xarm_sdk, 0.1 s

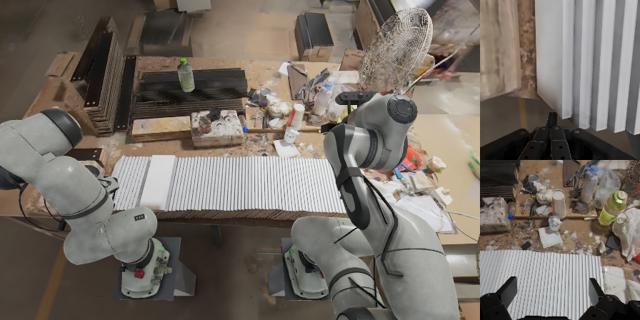R 351 -388 538, 49 0 -87, 1 -100 0, 88. L 194 581 124, -6 26 -96, -3 -97 -26, 0. Camera -191 -33 1255, 51 -1 -86, 0 -100 2
right.set_servo_cartesian([351.5, -388.2, 537.9, 179.7, -29.2, 0.8])
right.set_gripper_position(850)
left.set_servo_cartesian([194.4, 580.7, 123.6, -165.0, 3.8, -0.6])
left.set_gripper_position(0)

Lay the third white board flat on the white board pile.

left.set_servo_cartesian([211.2, 581.1, 121.5, -165.0, 3.9, -0.6])
